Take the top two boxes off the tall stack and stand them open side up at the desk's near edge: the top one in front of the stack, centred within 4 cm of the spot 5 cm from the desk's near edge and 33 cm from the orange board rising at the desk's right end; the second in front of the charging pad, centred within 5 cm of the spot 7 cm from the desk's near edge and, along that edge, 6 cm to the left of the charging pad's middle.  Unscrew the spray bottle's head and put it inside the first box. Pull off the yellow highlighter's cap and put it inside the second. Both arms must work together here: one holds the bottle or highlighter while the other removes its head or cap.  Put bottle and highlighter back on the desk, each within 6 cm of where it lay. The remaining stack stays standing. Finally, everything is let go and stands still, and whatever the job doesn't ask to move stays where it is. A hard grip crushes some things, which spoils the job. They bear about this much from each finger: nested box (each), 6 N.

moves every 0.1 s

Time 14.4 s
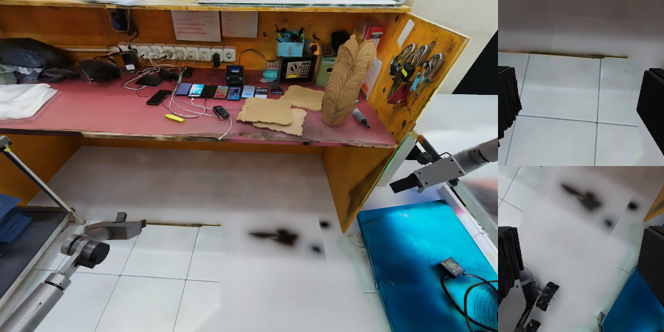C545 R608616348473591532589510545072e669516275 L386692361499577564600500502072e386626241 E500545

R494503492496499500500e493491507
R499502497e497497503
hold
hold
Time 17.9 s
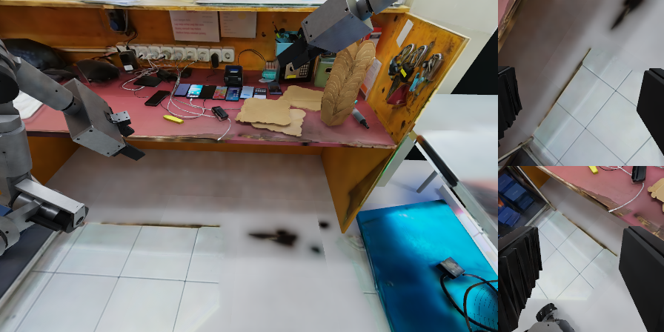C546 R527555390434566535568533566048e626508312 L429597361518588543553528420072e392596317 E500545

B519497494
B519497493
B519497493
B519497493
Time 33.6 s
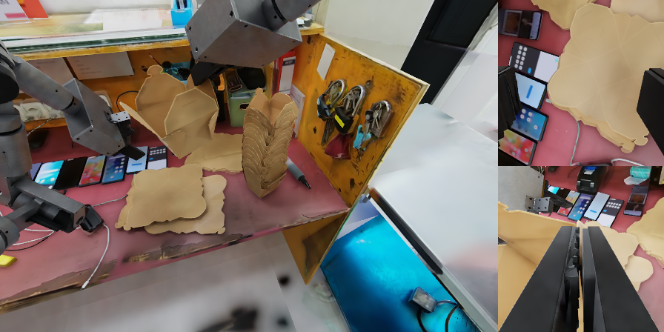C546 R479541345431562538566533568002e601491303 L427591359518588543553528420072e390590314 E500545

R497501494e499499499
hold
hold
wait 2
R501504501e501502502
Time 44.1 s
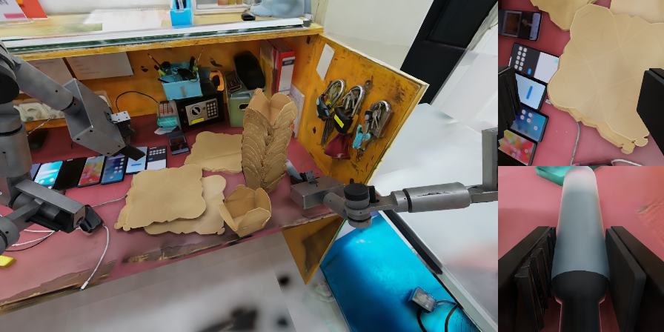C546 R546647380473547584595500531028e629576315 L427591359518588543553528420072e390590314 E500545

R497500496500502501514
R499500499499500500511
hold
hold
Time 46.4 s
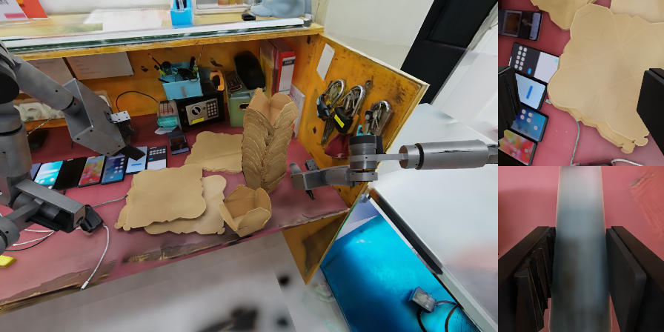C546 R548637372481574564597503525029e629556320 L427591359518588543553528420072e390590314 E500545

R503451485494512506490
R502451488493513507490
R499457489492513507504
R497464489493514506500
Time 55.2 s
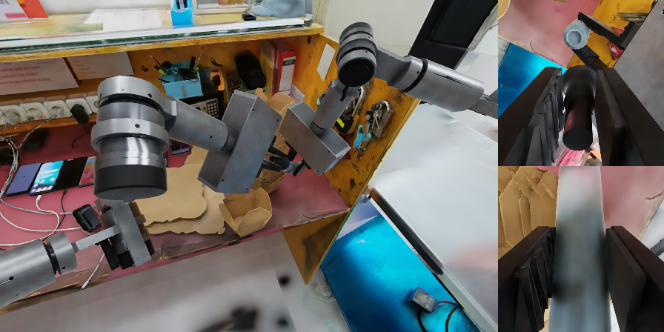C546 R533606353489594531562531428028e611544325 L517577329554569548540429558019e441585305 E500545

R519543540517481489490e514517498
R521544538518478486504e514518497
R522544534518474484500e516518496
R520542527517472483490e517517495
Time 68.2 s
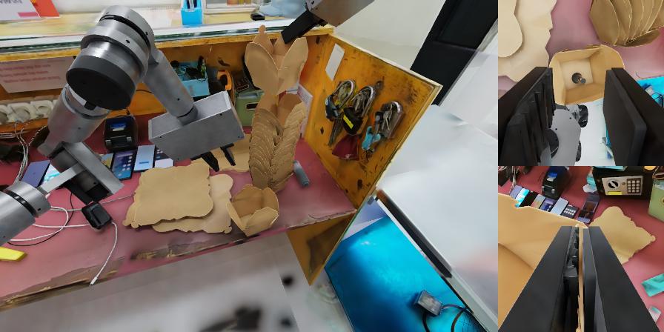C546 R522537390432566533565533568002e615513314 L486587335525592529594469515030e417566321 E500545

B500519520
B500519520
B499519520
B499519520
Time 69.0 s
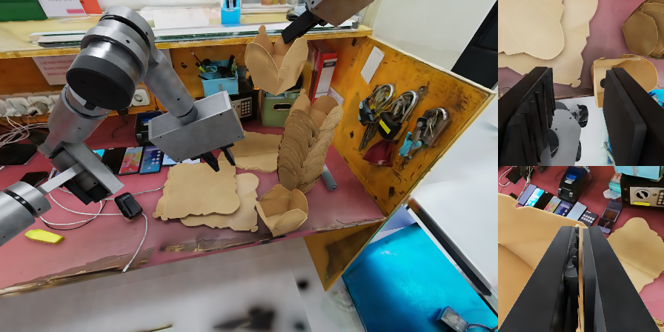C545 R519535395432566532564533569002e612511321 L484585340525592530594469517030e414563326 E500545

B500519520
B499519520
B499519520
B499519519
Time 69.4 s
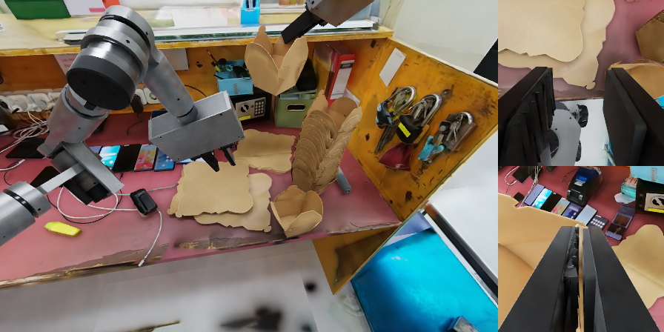C545 R521539396431566531564533569002e615514321 L486589341525592530594469517030e416567325 E500545

B500519520
B500519520
B500519520
B500519520
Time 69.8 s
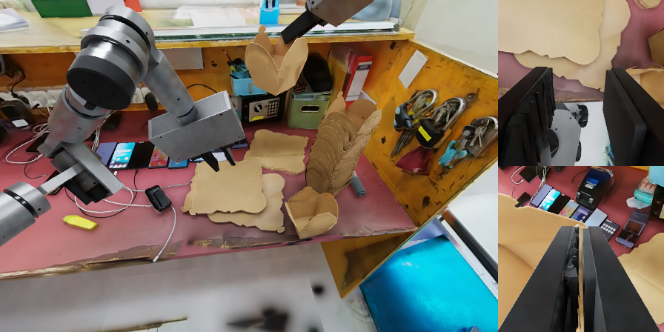C545 R521537396431566531563533570002e615512322 L486587341524592530594469518030e417565325 E500545

B500519520
B500519519
B500518519
B499518519
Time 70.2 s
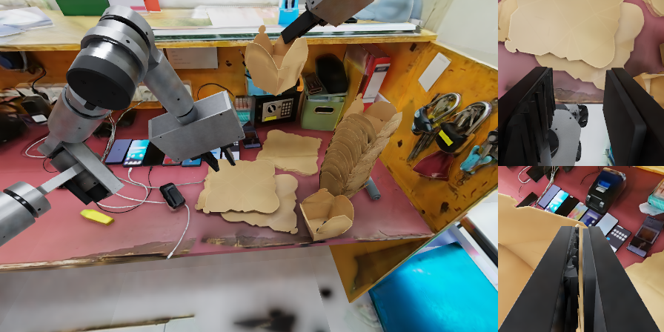C545 R524536391432566532564533569002e617512316 L488586336525592530594469516030e419565322 E500545

B499518520
B499519520
B500519520
B500519520
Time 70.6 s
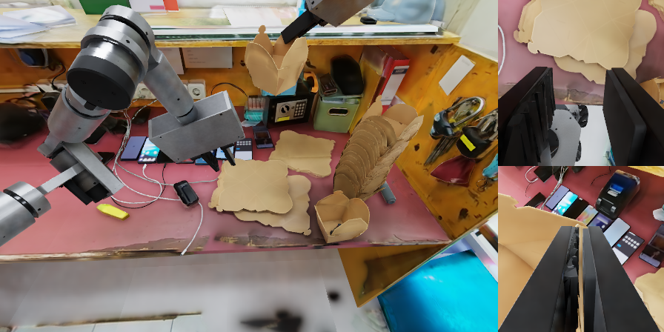C545 R520536396431566531564533570002e614511322 L485586341525592530594469517030e415564326 E500545

B500519520
B500519519
B500519520
B500519520
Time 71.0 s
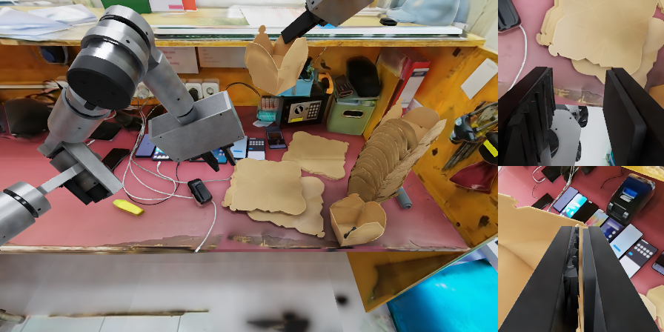C545 R519541390432566532564533569002e612516314 L484591335525592530594469516030e414569321 E500545

B500519520
B500519520
B500519519
B500519519
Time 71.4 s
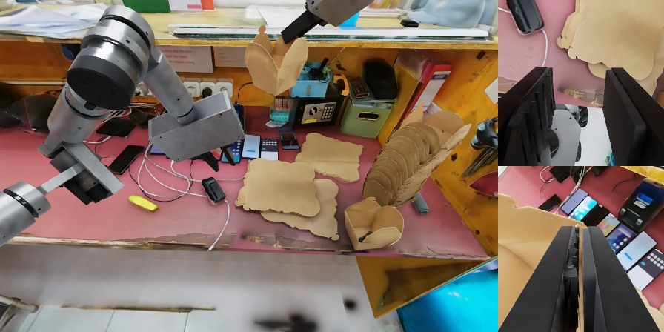C545 R520538396431566531564533570002e614513321 L485588340525592530594469517030e416566325 E500545

B499518519
B499518519
B499518520
B499519520
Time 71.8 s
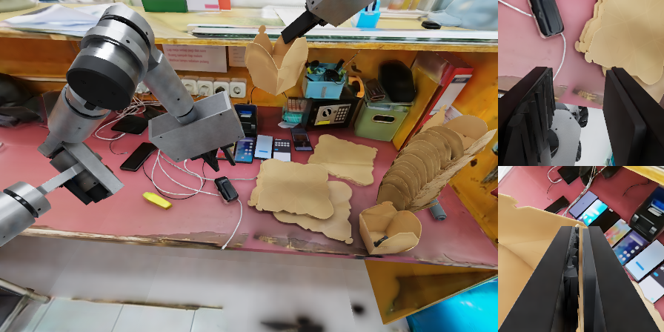C545 R521536393432566532564533569002e615512318 L486586338525592530594469517030e416564323 E500545

B498519520
B498519520
B498519520
B498519520
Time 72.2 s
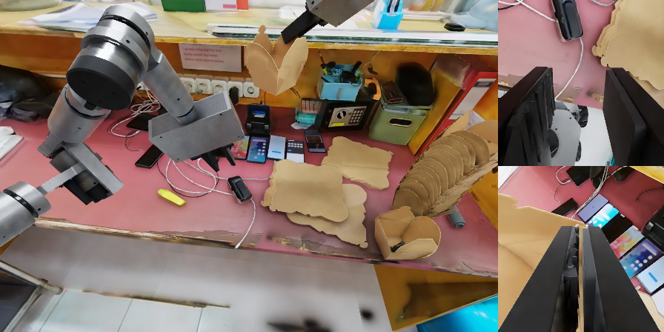C545 R519536394432566532565533569002e612511318 L484586339525592530594469516030e414564325 E500545

B498519519
B498519519
B498519519
B498519520
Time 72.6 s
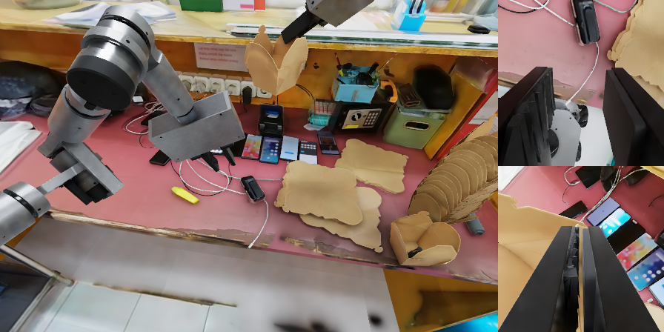C545 R519537394432566532564533569002e612513319 L484588339525592530594469517030e414566324 E500545

B498519520
B497519520
B497519520
B498518520
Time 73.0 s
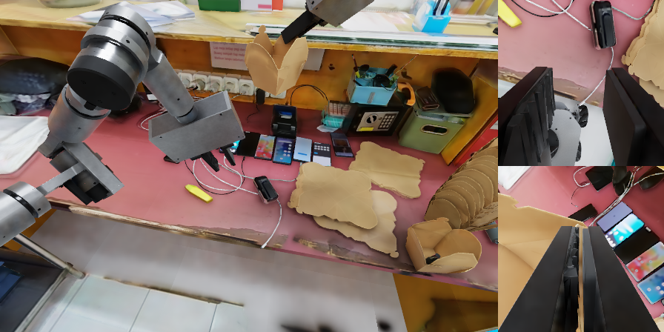C546 R520539393432566532565533569002e614515317 L485589338525592530594469516030e415567324 E500545

B498518520
B498513514
B499509508
hold
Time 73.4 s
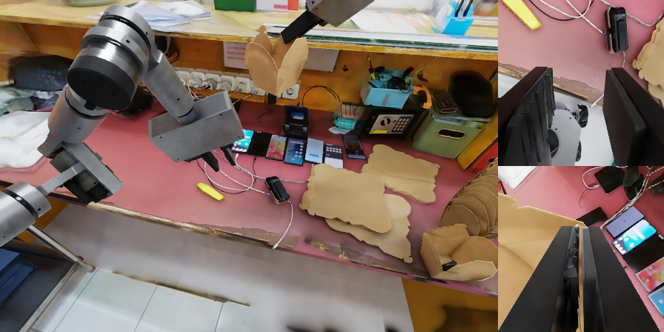C546 R523538392432566532564533569002e617513317 L488588337525592530594469517030e419566322 E500545

hold
hold
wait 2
R499507501499501499500e498502501
R498526501498502496500e499509504
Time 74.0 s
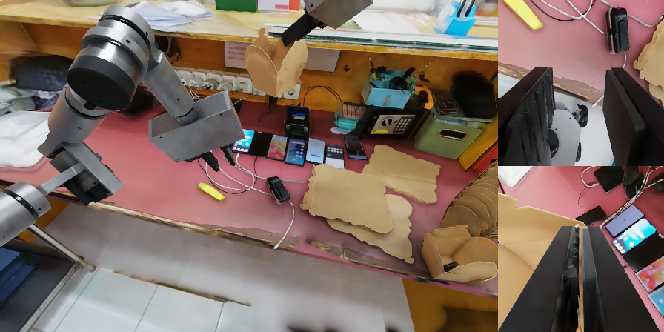C546 R523541392433567532566533568002e617515318 L488588337525592530594469517030e419566322 E500545

R497551500498502494500e502518507
R496572498497503493500e505527510
R495586493497503492500e505534511
R495593486498502492500e507540510
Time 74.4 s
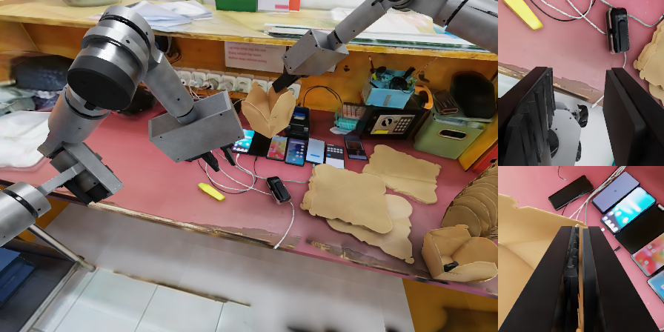C546 R521573390443575532572527564002e619527321 L488588337525592530594469517030e419566322 E500545

R494593477499501494500e509544508
R492587469e512545505
R491578460500498500500e513545501
R489565455500496502500e513543498
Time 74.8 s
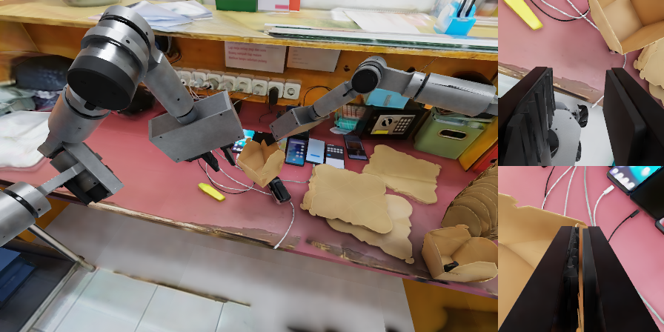C546 R516607376444576532572525565002e624545323 L488588337525592530594469517030e419566322 E500545

R488554452500496504500e513540495
R488539453500497506500e513534493
R490526458500496506500e512527493
R492517467500497505500e509520494
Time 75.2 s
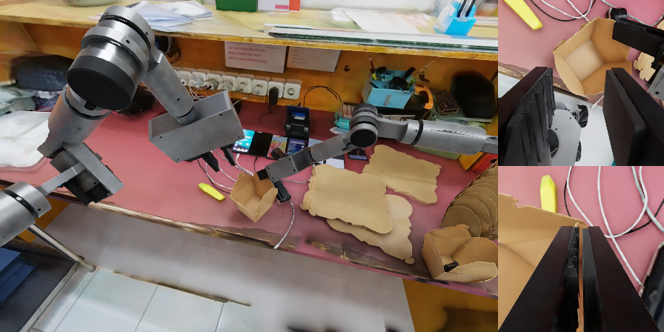C546 R511622358436571530566531569002e629558321 L488588337525592530594469517030e419566322 E500545

R496510480499499503500e505512496
R499504493e503504498
hold
hold
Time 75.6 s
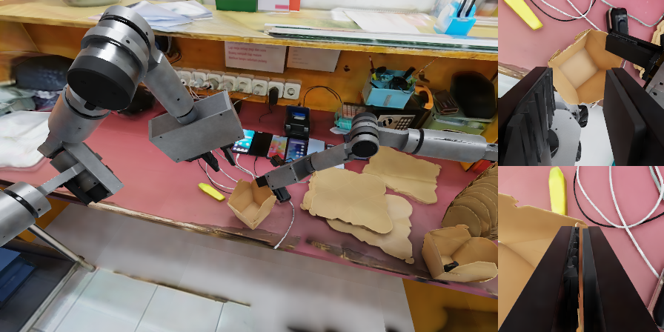C546 R510624354435570529565532569002e630561320 L488588337525592530594469517030e419566322 E500545

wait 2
L501499504500499500500e501500500
L503497513499495497500e503503499
L505496526497491494500e506508497
L504499537496487493500e509511495
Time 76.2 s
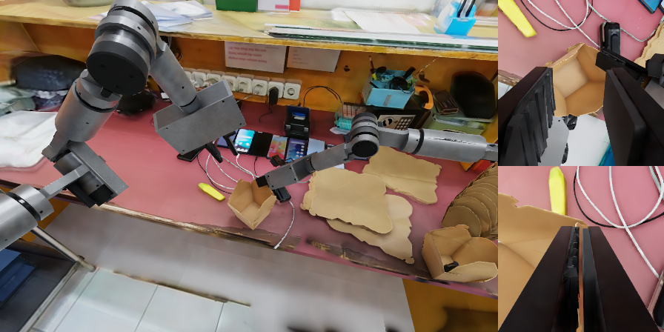C546 R510624354435570529565532569002e630561320 L489586346527591530589464527030e420568321 E500545

L499505544494483493500e511514494
L492515546492481495500e513516492
L485528545490480497500e514517491
L478543540489481500500e514518490
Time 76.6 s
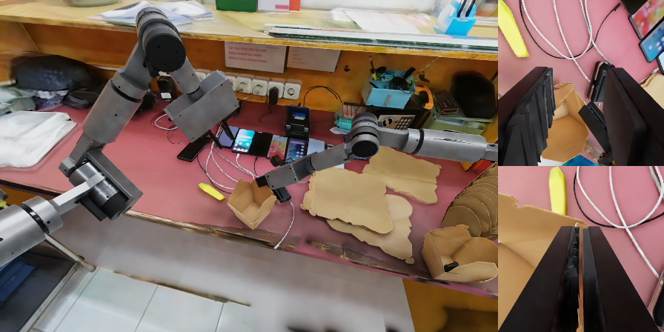C546 R510624354435570529565532569002e630561320 L484595366524593527575464556030e426575318 E500545

L473555530487482504500e514518489
L473563516486485507500e514517488
L472566504486488509500e513516488
L473563493486491510500e511515488
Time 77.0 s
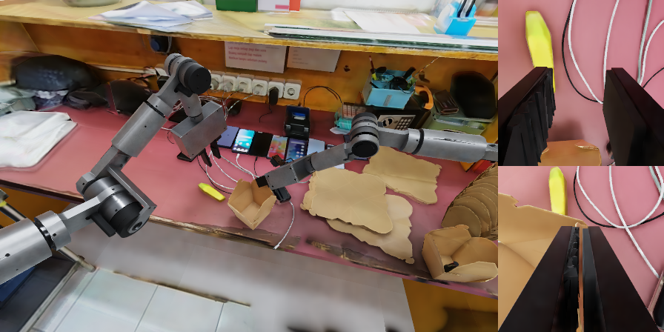C546 R510624354435570529565532569002e630561320 L472622372509599511563486576030e431582313 E500545

L479553487488495508500e510512490
L485539487491498506500e507509492
L492523491495499504500e504505495
L498508496e501502498
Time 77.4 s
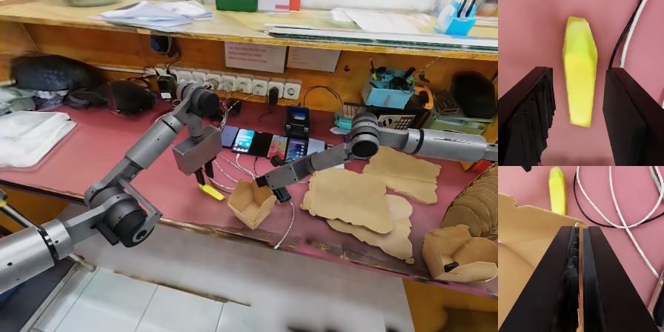C546 R510624354435570529565532569002e630561320 L466637368500600500561500579030e434586310 E500545

hold
hold
hold
hold
R500502500 L503505498500499500512
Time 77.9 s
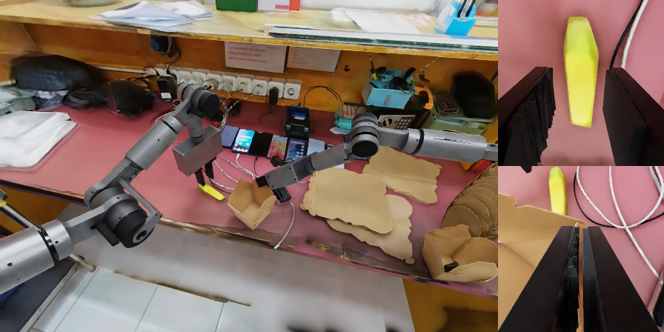C546 R510624354434570529565532569002e630561320 L467638367500600500561500579034e434586310 E500545

R500505500 L506510497500499500512
R500506500 L506511495
R500505500 L505509496
R500505499499500500500 L505510497
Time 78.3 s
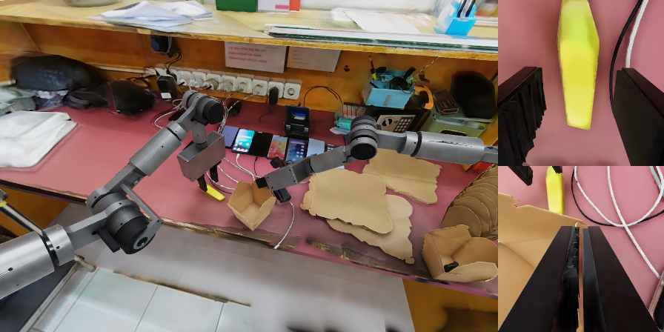C546 R510626355434570529565533569002e629562320 L469642366501600500561500579041e435588308 E500545

R500505500 L504512497e494503501
R501506500 L504513496e493503501
R501505500 L501510498
R500504500 L502509499
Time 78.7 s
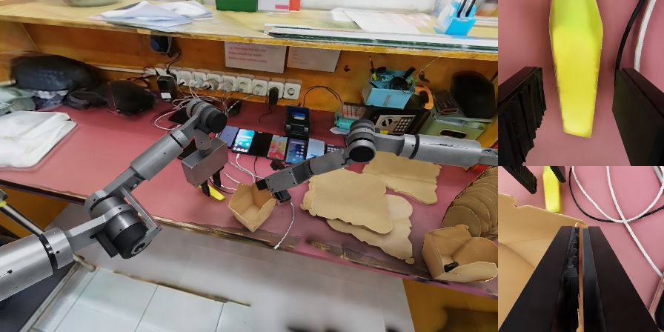C546 R511628355434570528565533568002e629563319 L471647365501600500561500579041e433590308 E500545

R500504500 L502512499
R500504499 L501513498
R500503499 L501511498
R500502500499499500524 L500505499500499500475e495499503
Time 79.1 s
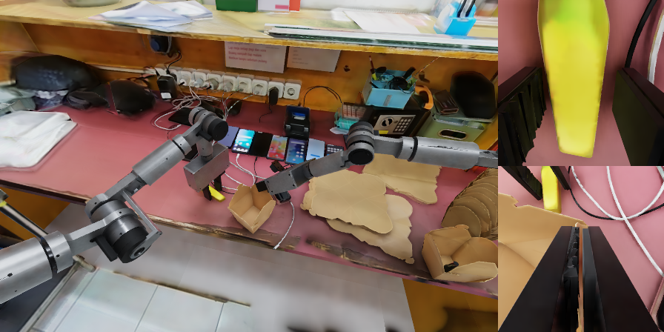C546 R511630354434570528565533569012e629564319 L472652364501600499561500579034e433591307 E500545

R500500500500499500524 L500501500500499500475e494498504
L499500501500500500490
L500499500500500500490
L500499500500500500490
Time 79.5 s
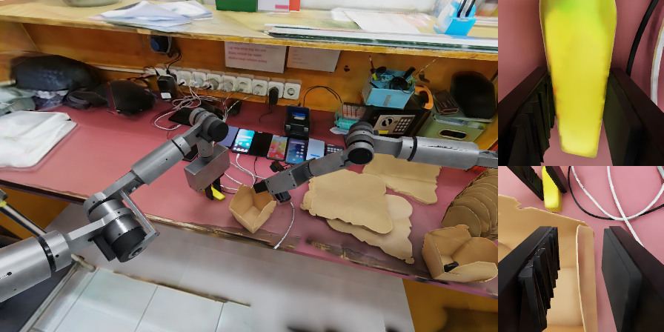C546 R511630355434570528564533569026e629564319 L472652364501600499561500580027e432590308 E500545

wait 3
R500486500 L500477500
R500472500499500499500 L500455500
R500467502498499499507 L502447502501501500490
R499466502498499499507 L503448502502502500490
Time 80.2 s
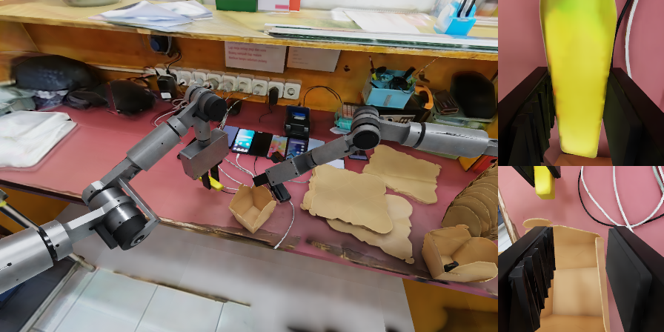C546 R511619354435572525564534569032e629559320 L472634364500600499561501579027e433585310 E500545

R500475502498499498500 L506461500507508501490
R500483502498498498500 L508475499510513502490
R500486502498498499500 L509486497511513502490e493505499
R500487502498499499500 L509491497511513503490e489507500
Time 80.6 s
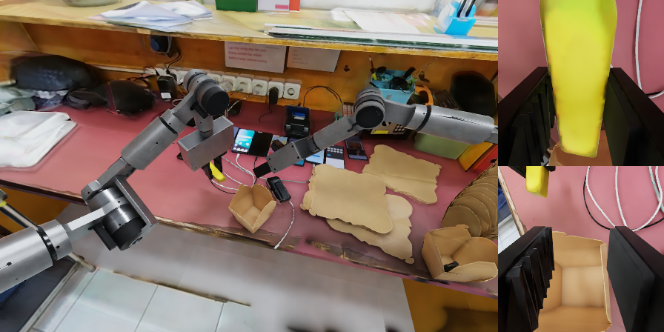C546 R511612355436574521563535569033e628554321 L475624363498599514574492566027e433585310 E500545

R500487502498499498500 L508493497511514504490
R500486501498498498500 L508492497511514503490
R500486501498498498500 L509493497510514503490
R500486502497498498500 L509493497510514503490
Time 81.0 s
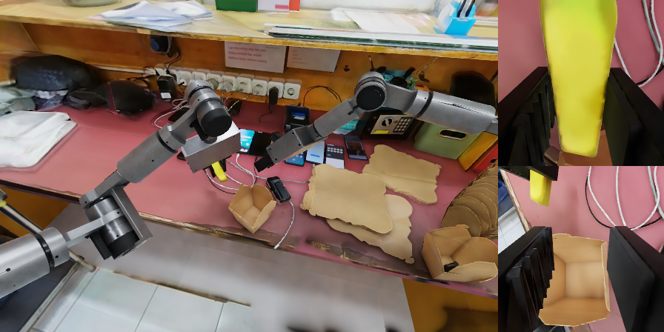C546 R511607355439577516563535569033e626551322 L479620362499595531587486547027e430589309 E500545

R500486502497498498500 L509492497511514502490e486504502
R500486502498498498500 L508492497511514502490e483502504
R500486501498498498500 L507492498511513503490
R500486501497498498500 L509493497511513503490
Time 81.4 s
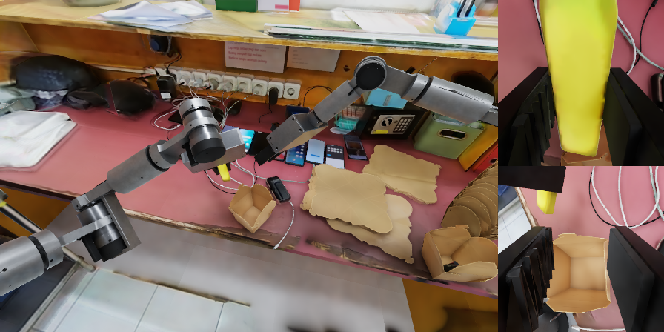C546 R512601356441580511562536570033e623549324 L483616361504589546595483525027e425591309 E500545

R500487502497498498500 L508493496511514503490
R500487502497499498500 L508492497511514503490e485501504
R500486502497499498500 L509492497510513503490e485499505
R500486502498498498500 L508492497511514503490
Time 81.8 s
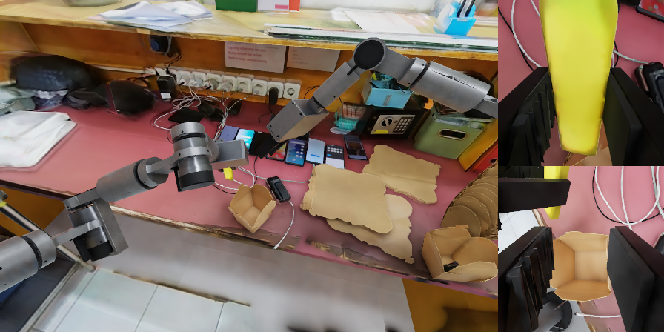C546 R512596357444583506562537569033e619546325 L488613360512580559599484501027e420592310 E500545

R499486501498498498500 L508492496511514503490
R499486501497498498500 L507492497510513503490
R500486501497498498500 L509492497511513503490
R500486502497498498500 L508493497511514503490
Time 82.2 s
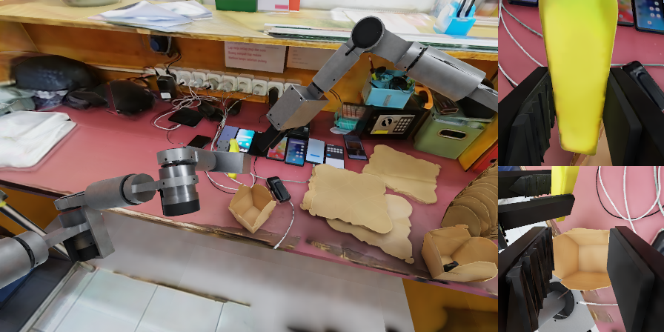C546 R513590357447585500561538570033e614543325 L492609358523570568597490477027e414593310 E500545

R500486502498498499500 L508493497510514503490
R499486501498498499500 L508492497511513503490
R500487501497498498500 L508492497511513503490
R500487502497498497500 L508492497510513502490
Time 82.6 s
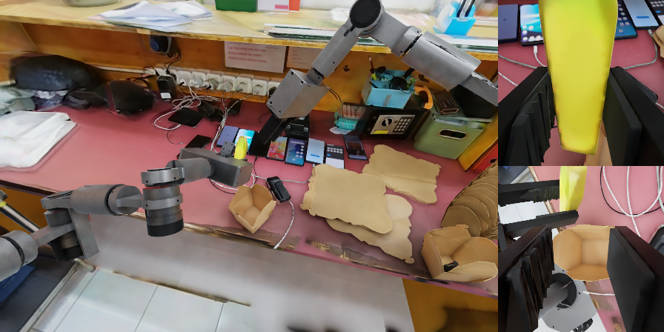C546 R513585358449586494560540570033e609540326 L496605357536559573590499456027e407593311 E500545

R500486501497498498500 L508492497511514503490
R500486501497498498500 L507492497511514503490
R500487502498498498500 L507493497511513503490e482504497
R499486502498499498500 L508492497511513503490e483504496
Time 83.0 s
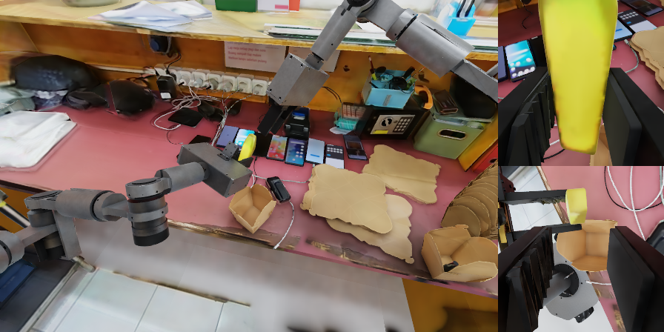C546 R513579358453587489559541570033e602536326 L500601355549548573578512439027e399594311 E500545

R500486501497498498500 L508493496510513503490
R500486501497498498500 L507493497510513503490
R499492501 L503496499506507501490
R498497500
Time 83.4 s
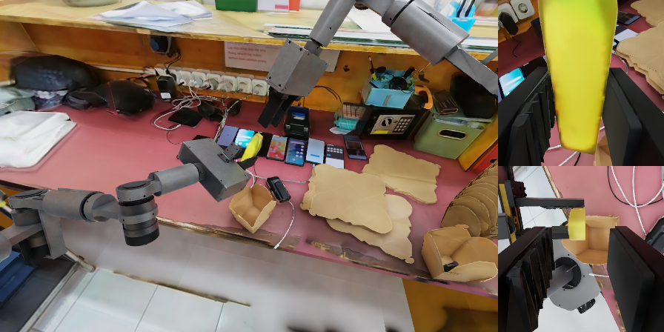C546 R513575358455588485559542570033e596532325 L502599355558541570568522431027e392593311 E500545

hold
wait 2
R497505499
R494510498
R494512497
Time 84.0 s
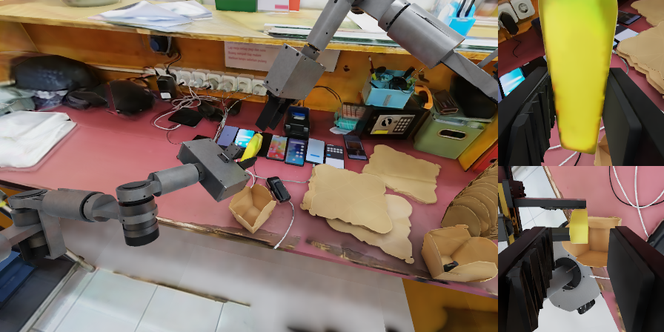C546 R512577358455588485558542570033e596534325 L502599355558541570568522431027e392593311 E500545

R494512497
R494512497
R496507498
R496507499
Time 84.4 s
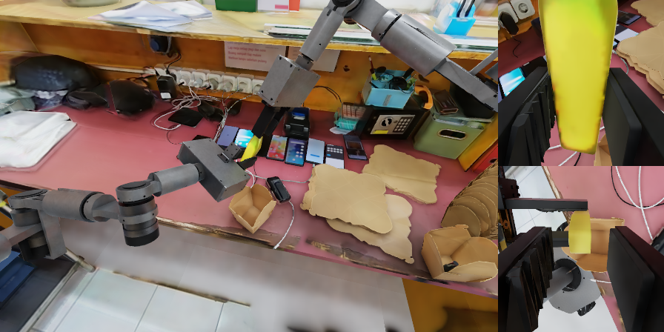C546 R509581357455588485558542570033e596536325 L502599355558541570568522431027e392593311 E500545

R495510499
R494512497
R494512497
R494512498
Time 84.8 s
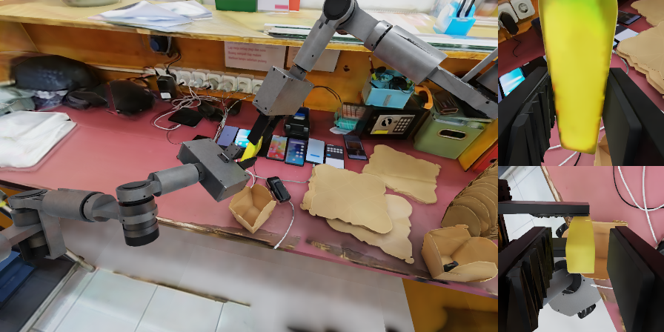C546 R507586356455588485558542570033e595539326 L502599355558541570568522431027e392593311 E500545

R497507499
R500502499500500500474
R500500500500500500474
R500500500500500500493
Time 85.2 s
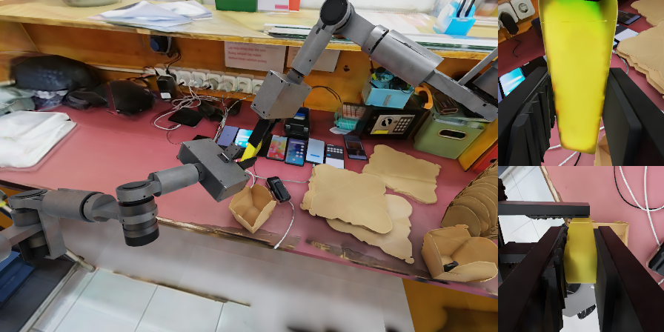C546 R506588356455588485558542570014e595539326 L502599355558541570569522431027e392593311 E500545

R500500500500500500494
R500500500500500500494
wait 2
R501497501
R503494501
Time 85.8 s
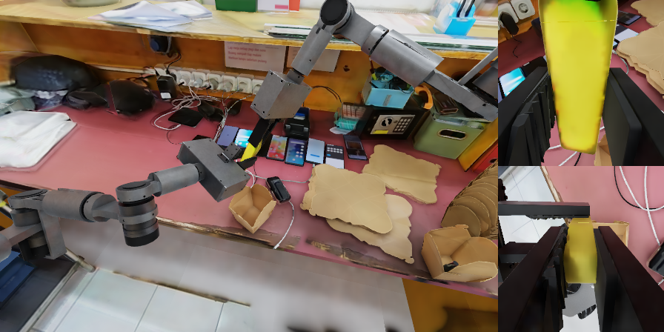C546 R506587356455588485558542570014e595539326 L502598355558541570568522430027e392593311 E500545

R504492501
R504490502
R505488502
R506487503
